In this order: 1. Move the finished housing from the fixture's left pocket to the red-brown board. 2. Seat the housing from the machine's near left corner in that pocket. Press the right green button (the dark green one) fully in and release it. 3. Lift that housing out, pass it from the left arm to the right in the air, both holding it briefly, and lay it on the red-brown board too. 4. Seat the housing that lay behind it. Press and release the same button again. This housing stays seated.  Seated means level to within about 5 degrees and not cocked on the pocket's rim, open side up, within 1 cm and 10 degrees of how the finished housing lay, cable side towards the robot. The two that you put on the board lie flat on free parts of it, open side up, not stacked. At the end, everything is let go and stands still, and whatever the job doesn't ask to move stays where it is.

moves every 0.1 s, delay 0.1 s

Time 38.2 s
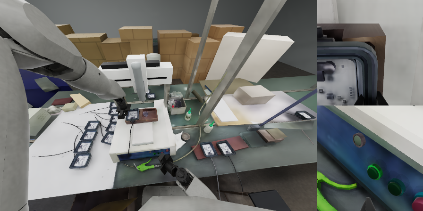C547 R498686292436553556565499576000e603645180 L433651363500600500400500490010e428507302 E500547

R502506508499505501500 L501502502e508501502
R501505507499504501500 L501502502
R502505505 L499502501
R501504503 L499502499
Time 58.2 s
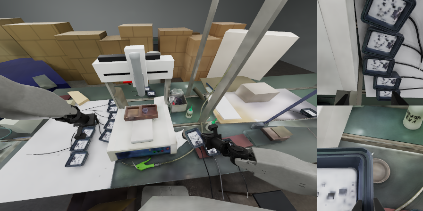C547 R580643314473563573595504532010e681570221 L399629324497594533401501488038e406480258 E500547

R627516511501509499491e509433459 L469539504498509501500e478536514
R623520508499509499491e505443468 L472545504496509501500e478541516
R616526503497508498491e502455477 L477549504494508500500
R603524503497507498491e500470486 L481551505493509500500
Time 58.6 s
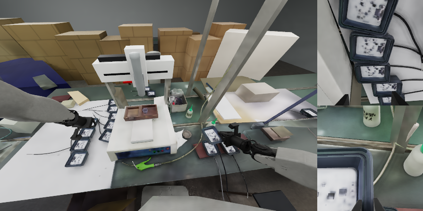C547 R615647320478561576597505525010e684553210 L387642327500595532400500501038e399493264 E500547

R583520504498506499491 L480553504492509501500e484550519
R568515507499505501491 L480553505493509501500e482552514
R565516506499504501491 L479553502493508500500
R569517506498505500491 L479546495493507501500
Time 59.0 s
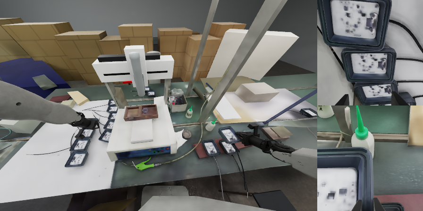C547 R647653323482562576598505519010e684545207 L381659332504597524401500515038e394509270 E500547

R572516507499506500491 L484539499494507501500e474547490
R565520506499505501491 L491526502496504500500e451550457
R559524505499504501491 L491518501498501499500e455543456
R545534503 L485515497e466533465
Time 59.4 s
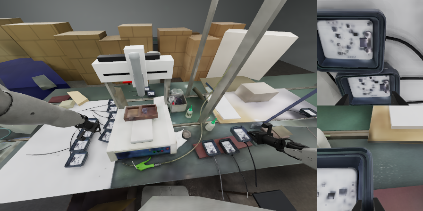C547 R674657327487563577599505513010e684547208 L379670333506598517403502524038e388522270 E500547

R538540502 L487511496e479523477
R526541501 L493506496
R521538500 L499502499
R515526500 L502500503
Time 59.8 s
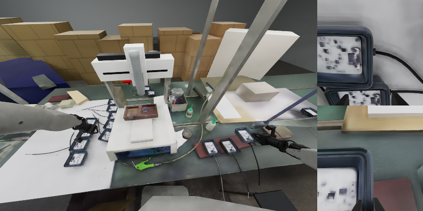C547 R685671331488563577599506511010e680559213 L373675336506599515403502523038e378531268 E500547

R509518499 L501500503
R507508498 L500500502
R504504498
R502504497
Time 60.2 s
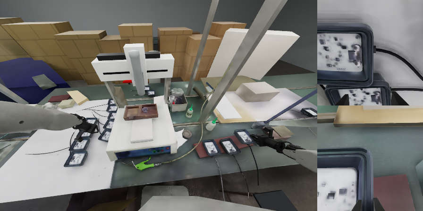C547 R688676331488563576599507511010e680564215 L373674337506599516403502524038e378531268 E500547

R502504497
R502503498 L500502500
R501503498
R501503498
R501503498 L500502499
R501502499 L500502500
R501502499
L500502500
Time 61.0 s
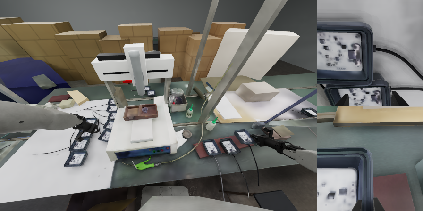C547 R688677331488563576599507510010e680564215 L373674338506599516403502524038e378531268 E500547

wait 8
R500503500 L500504500
R501505500 L500506500499500500500
R502510500 L501512501496500500500
R501516501 L501519501494500500500
R502522501 L502525503494501499500
R503526501 L501528499495500500500e501532502
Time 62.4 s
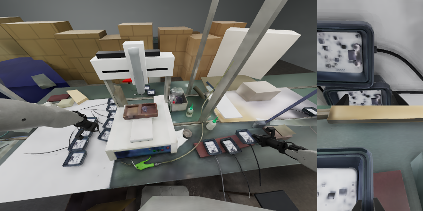C547 R688674329488564576599506510010e679561214 L372671335505599511403503523038e377529265 E500547

R500519501 L499524499495500499500
R500516502 L500524499495500500500
R501508503 L500517502496500500500
R502510504 L502518502496501500500
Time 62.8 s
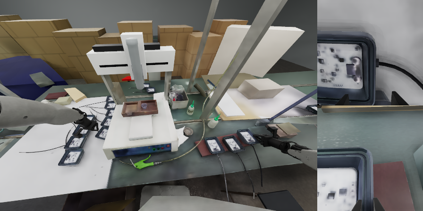C546 R687670330489564576599506509010e675557214 L370667339506600504403505524038e375527271 E500547

R500507503 L500514502497500500500
R498509503 L500518502498500500500
R497510503 L501521501497500499500
R498509503 L501523500
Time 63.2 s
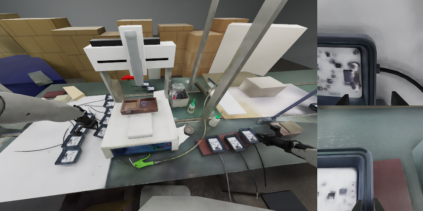C547 R686668325490564576599506508010e673557209 L369667339506600500403506525038e375528271 E500547

R498509503 L500523500
R498507502 L500517499
R498505503 L500512499
R498501503 L500507499
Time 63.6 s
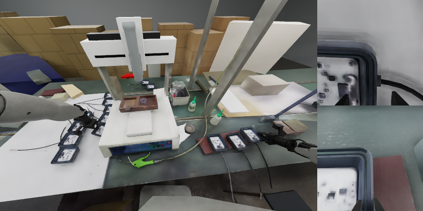C547 R686663324489564576599506510010e675553206 L369666334507600499403507524038e376527267 E500547

R498501503 L500505499
R497501503 L500503499
R497500503 L500503499
R497501502 L500503499
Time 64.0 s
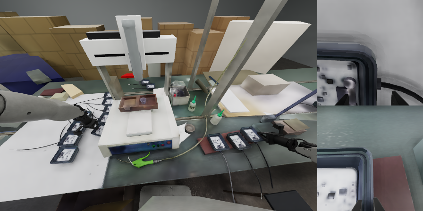C546 R690659329489564576599506509010e677549210 L373662341507600499403507524038e379523273 E500547

R498501502 L500502499
L500502500
L500502500
L500502500
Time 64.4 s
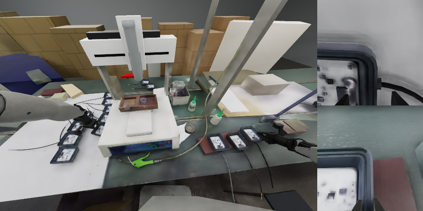C546 R689659329489564576599506509010e677549210 L373662341507600499403507524038e379523273 E500547

L500502500
L500502500
L500502500
L500502500
R500501500500501499524 L500502500500500500462
R500501500500501500524 L501502500500500500462
R500501499500500500519 L500502500500500500476
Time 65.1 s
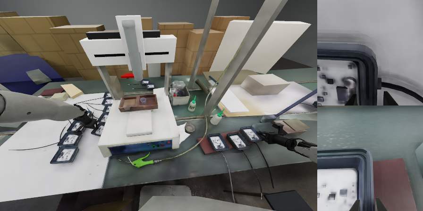C546 R689658330489563577599506509022e677549210 L373662341507600499403507524017e379523273 E500547

R501503497 L500502500500500500490
R501500497 L500502500500500500490
R501496498 L501502500500500500490
R501487498 L499495499
